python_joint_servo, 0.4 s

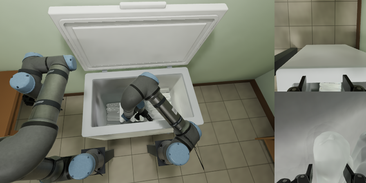R joints -50 -159 -110 -64 85 -68, 259 -242 421, -63 -64 -45, 58 1 -81, 54. L joints 93 -79 95 74 90 92, 351 409 910, 0 0 -100, 100 0 0, 64. Camera 78 1 1688, 38 -9 -92, -11 -99 5
right.servo_j([-0.869, -2.777, -1.919, -1.120, 1.491, -1.195])
right.gripper.move(0.054)
left.servo_j([1.617, -1.381, 1.665, 1.288, 1.574, 1.611])
left.gripper.move(0.064)

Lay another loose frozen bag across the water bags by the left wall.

right.servo_j([-0.869, -2.772, -1.922, -1.120, 1.496, -1.194])
right.gripper.move(0.004)
